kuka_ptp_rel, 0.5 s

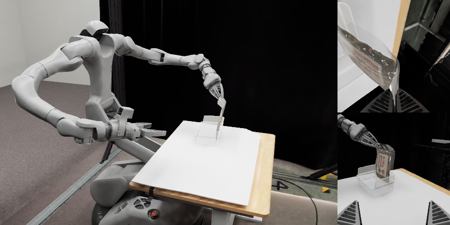R joints -131 -68 27 -96 59 12 59, 433 -279 213, 51 82 -24, 85 -53 -1, 99. L joints 59 68 27 -86 160 20 50, 629 214 233, 51 -73 -46, 75 12 65, 3. Camera 896 -1407 737, -32 88 -34, 94 34 0

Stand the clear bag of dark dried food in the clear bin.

R: GRIP(99.7)
L: PTP_REL {A1 -1.03, A2 1.26, A3 1.55, A4 -0.47, A5 -1.05, A6 -0.01, A7 -0.53}
L: GRIP(0.0)
